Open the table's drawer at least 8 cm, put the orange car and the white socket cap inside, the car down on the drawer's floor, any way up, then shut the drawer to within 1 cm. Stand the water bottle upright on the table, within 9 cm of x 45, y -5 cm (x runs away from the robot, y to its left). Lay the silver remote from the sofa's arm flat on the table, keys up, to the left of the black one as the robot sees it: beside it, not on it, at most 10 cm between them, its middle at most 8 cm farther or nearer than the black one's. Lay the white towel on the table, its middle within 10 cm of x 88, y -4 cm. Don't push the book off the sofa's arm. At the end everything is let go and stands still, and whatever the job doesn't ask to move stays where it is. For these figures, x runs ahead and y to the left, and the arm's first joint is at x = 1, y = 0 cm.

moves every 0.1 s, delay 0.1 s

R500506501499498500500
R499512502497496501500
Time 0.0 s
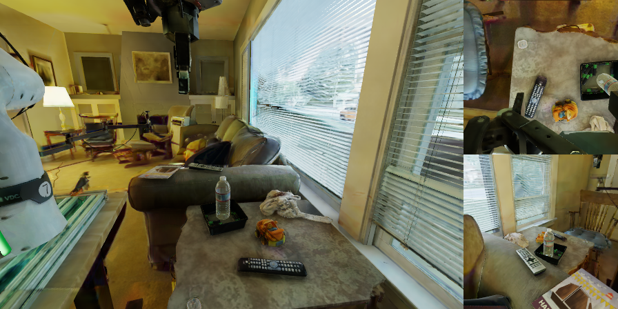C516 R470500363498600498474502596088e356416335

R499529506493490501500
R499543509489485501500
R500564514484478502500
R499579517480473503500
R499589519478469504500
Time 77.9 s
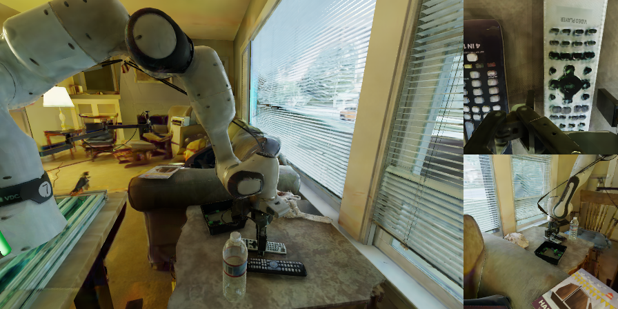C516 R525629388499600500508500600068e456474366

R501477501
R500466500
R501451512501496499500
R502440523501493497500
R506440548502487495508
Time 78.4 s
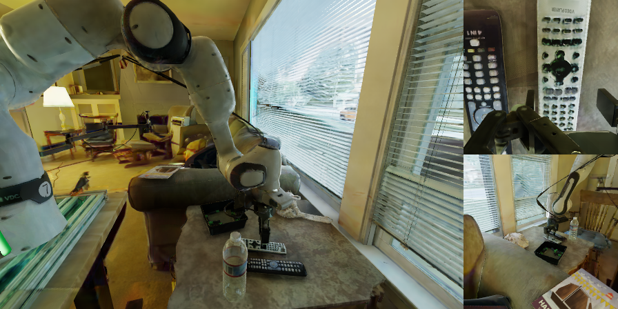C516 R528621390501600500507500600068e455470367

R508445567503482493508
R511459582504478491511
R515472587504477490505
R520490588504477489508
R526503587503478488500
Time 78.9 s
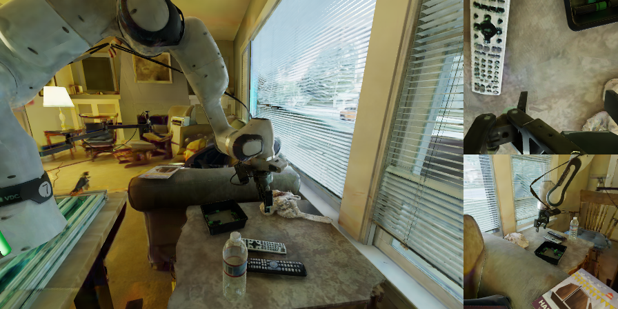C516 R533602417511599505485497599082e449462374

R528515577503481489506
R528523568503483490500
R525523549503487492500
R523519534503490494500
R519513519502494495500
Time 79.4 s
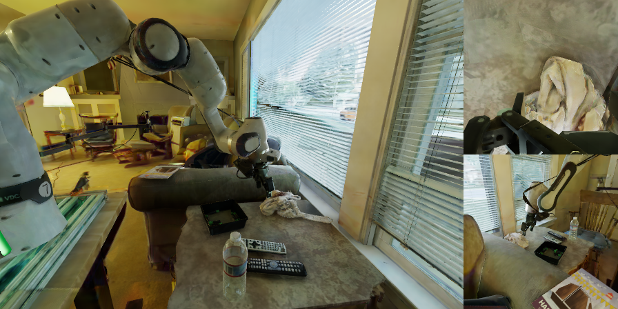C516 R537604443519598509465498594088e448472383

R516508511502496497500
R511505507502497497500
R508504505502497498500
R506504504502497498500
R506505503502497499500
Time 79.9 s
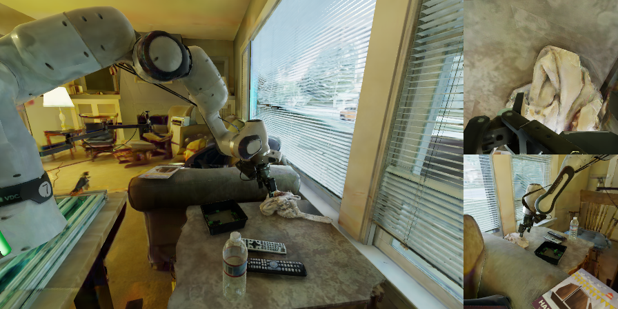C516 R540606446521597511463498593088e449477384

R505505503
R504504502
R503502502
R502500501
hold
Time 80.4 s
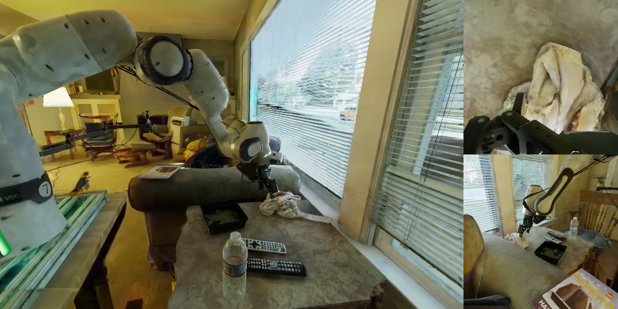C516 R542607446522597512460497592088e449479383

R499498501
R499499501
hold
hold
hold
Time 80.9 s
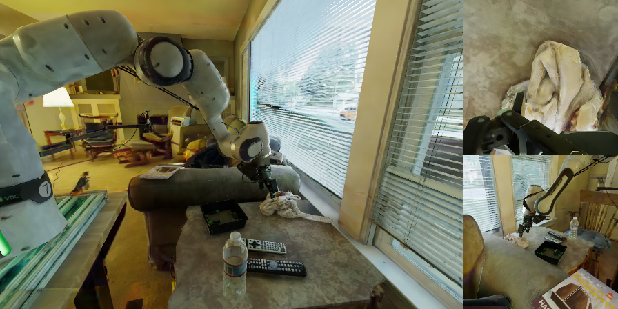C516 R542607447522597513460497592088e450479383

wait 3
R500502499
R500504500
R502512500
R504519501
R508529503
R511536504
R513539505
R514540505
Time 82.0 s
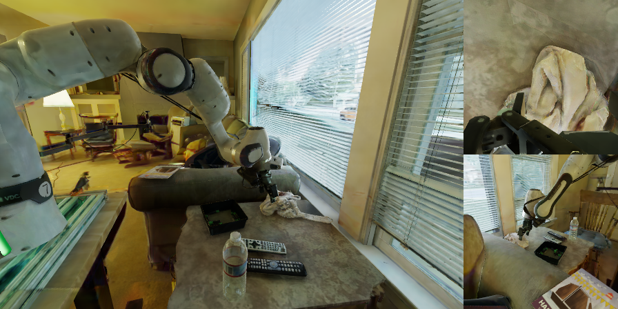C516 R543614447522597513460496592088e450486384

R514536505
R513531505
R511523505
R509517505
R505512504
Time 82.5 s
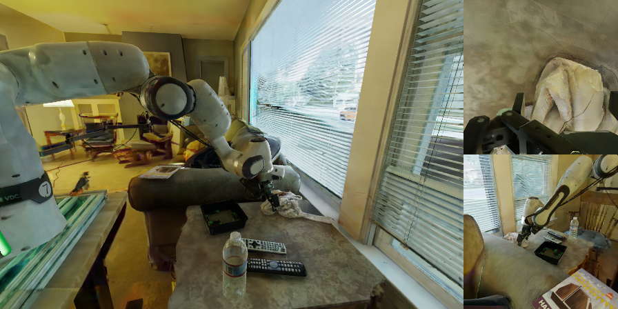C516 R546625448523597513460497592088e451500384

R503508504
R501505503
R500504502
R499503501499500501460
R498503501499500501460
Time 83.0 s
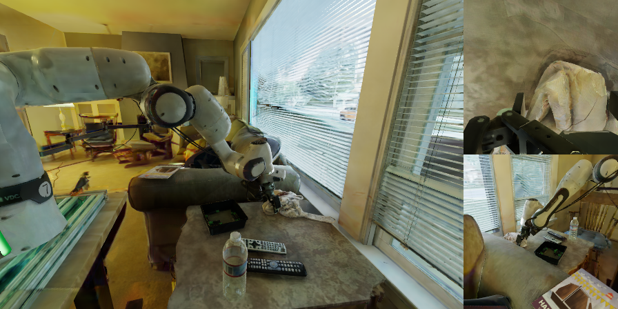C516 R548626449523596513460497592087e450504384

R498503501499500501460
R498504500499500501460
R498504500499500501460
R498503500500500500460
R499502500500500500460
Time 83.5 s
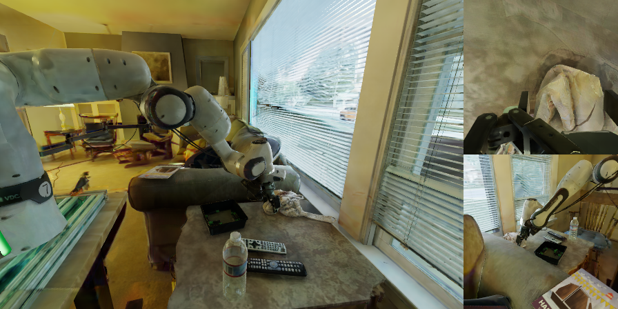C516 R547627449522597513460497592077e450505384

R500501498500500500460
R502500497500500500460
R503498498500500499460
R502498498500501499460
R502498498500501499460
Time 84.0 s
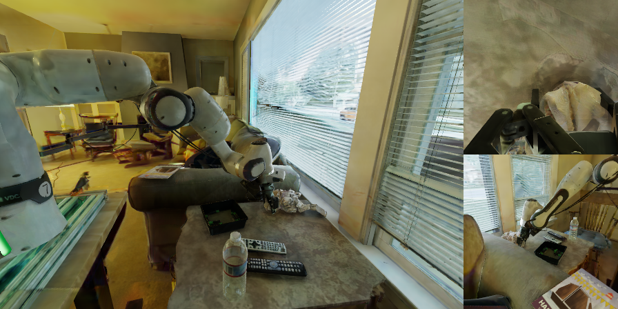C516 R547628449522597513460497592060e450506384

R501498499500501500460
R501498499
hold
hold
hold
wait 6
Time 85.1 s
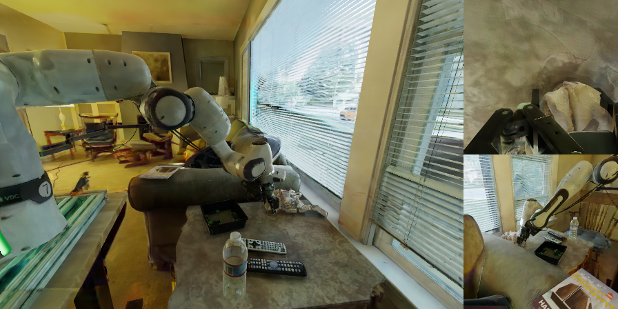C516 R547628449522597512461497592059e450506384

hold
hold
R499494500
R499490500
R499478500
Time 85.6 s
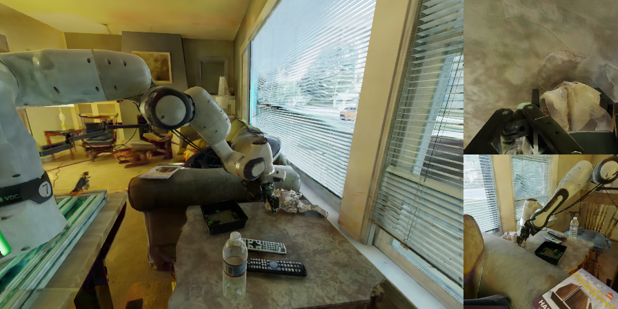C516 R548627449522597513461497592059e450505384

R497467499
R496451497
R496438496
R502435482500509500490
R508436467501518499490
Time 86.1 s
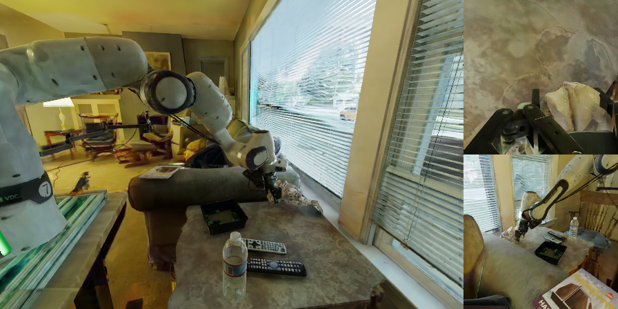C516 R550613450524596513462497593059e451494384

R517455448502529498490
R524473437504537497490
R528492433505540496490
R530505436505539496490
R529515444505535495490
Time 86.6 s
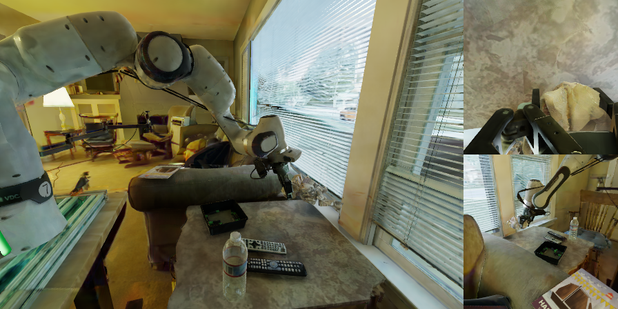C516 R562599429531595505502494600058e451480381

R530522451505530495490
R530531459505525494490
R532537465505521494490
R529544476504515494490
R525548485504510495490
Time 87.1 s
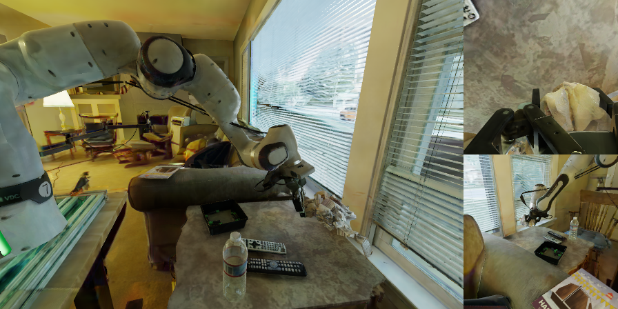C516 R571606406535594496540489591058e453486378

R519548497503505496490
R514547506502502496490
R511537510502500496490
R508529512502499497490
R507518511501498498490
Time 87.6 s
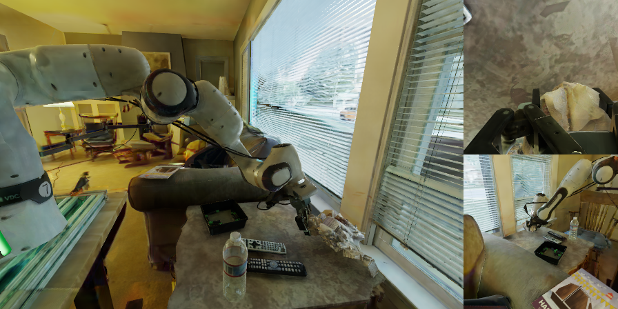C516 R575620402537593495547486587058e455502375

R507510509
R506506507
R504505505
R502505505
R501506504
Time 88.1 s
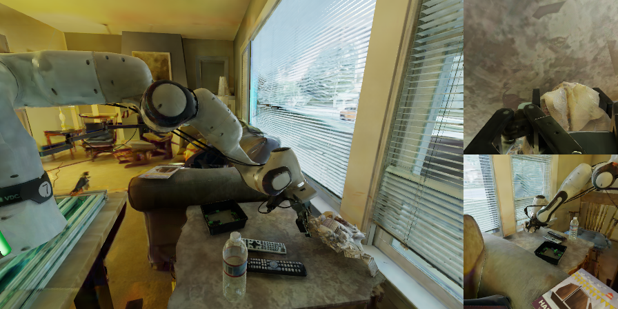C516 R576622403539592496546485588058e454507375

R501505504
R501503504
R501501502
hold
hold
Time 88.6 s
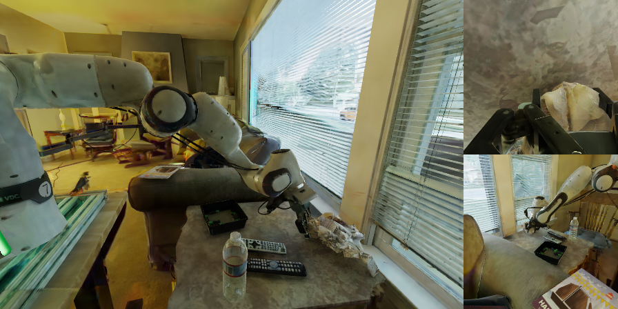C516 R576624404539592496545485588058e454510374

hold
hold
hold
hold
R499500500500500500531
R499500500500500500532
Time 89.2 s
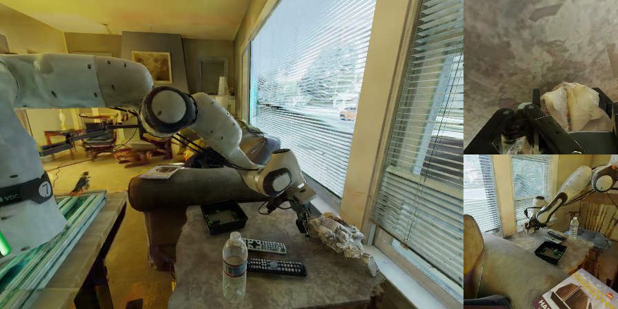C516 R577624404539592496545484588058e454511374

R499500500500500500532
R499500500500500500523
R499500500500500500514
R499500500500500500505
R498496500
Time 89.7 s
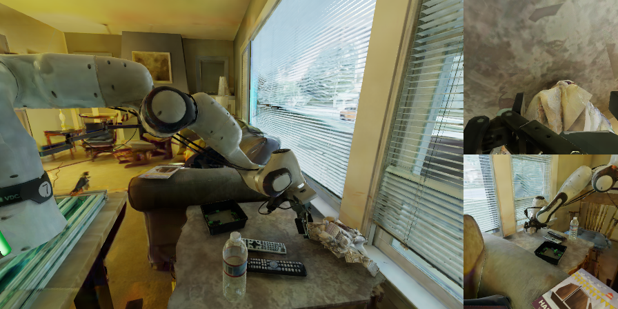C516 R577624404539592496545484588089e454510374

R498493500
R496483500
R495473501
R492457502
R488445502
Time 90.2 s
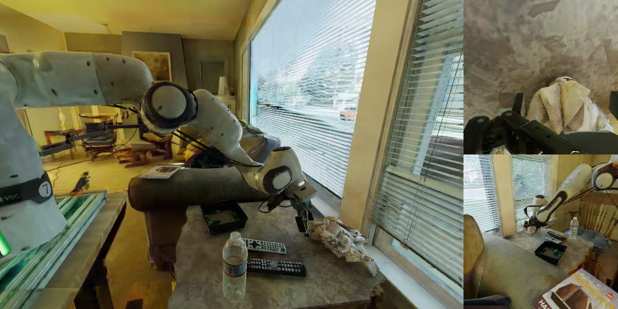C516 R577620404539592497545484588089e454506375

R480432503
R473423504
R468426503
R466433502
R469451499
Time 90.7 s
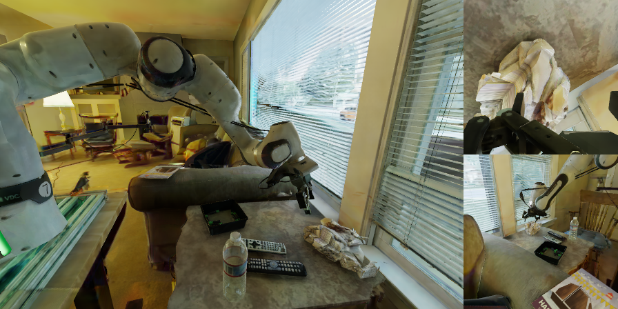C516 R575597408540592497545483588089e453484379

R473467496
R480483494
R486492494
R491496495
R495497497
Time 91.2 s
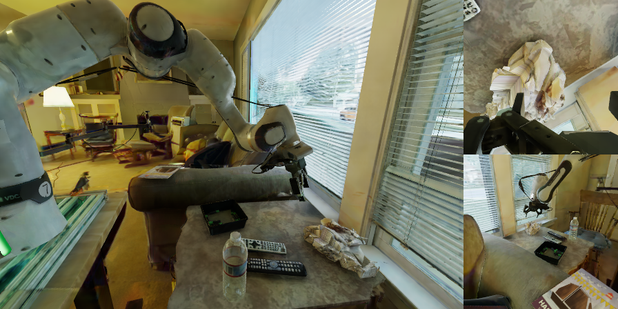C516 R569587408538593497546485588089e449470381

R497496498
R498495500
R499496500
R499497500
hold
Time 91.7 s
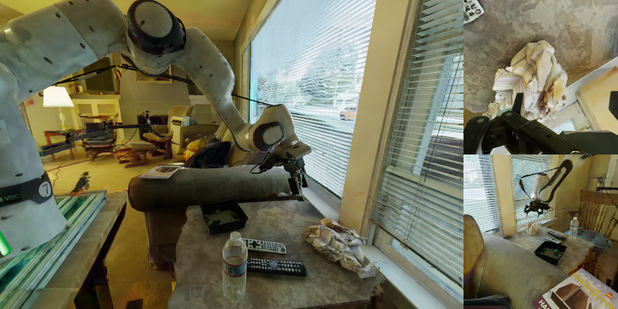C516 R568586407538592497546484588089e448468381

hold
hold
hold
hold
hold
